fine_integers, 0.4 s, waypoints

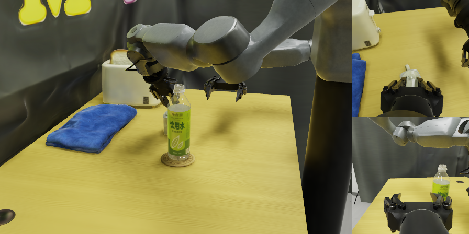R 307 0 157, 2 98 -21, 100 -2 0, 83. L 473 -79 90, -13 -58 -81, -98 22 0, 28. Camera 194 1084 513, 21 -91 -36, -97 -23 0
30673,43,15702,-13842,-13503,-11137,8305,47267,-7858,9030,16237,-20274,5311,2846

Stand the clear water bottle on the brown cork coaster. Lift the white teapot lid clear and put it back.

30625,50,15612,-13891,-13509,-11101,8398,47789,-5683,14830,16292,-20272,5416,5022
